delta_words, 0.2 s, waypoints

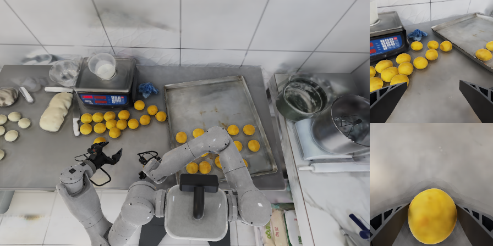R -195 1112 217, -31 91 26, 65 0 76, 66. L -352 942 289, 34 59 73, 91 0 -42, 90. Camera 1135, 1 91 41, 100 -1 0

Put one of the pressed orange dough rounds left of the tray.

R down 4 away 2 open 17
